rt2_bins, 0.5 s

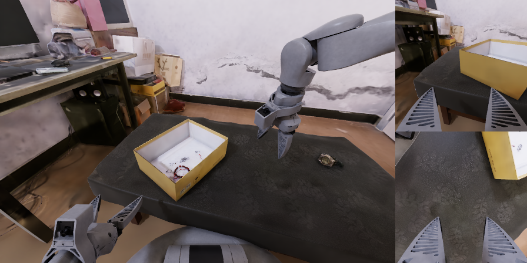R 500 -251 146, 18 -10 -98, 89 43 12, 98. L 323 265 74, 91 1 -41, 0 -100 -2, 119. Base. Camera 42 24 538, 81 0 -58, 0 -100 0

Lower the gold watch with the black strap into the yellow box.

0 137 72 120 118 130 112 43 128 128 128 128 128 128 2 128 128 128
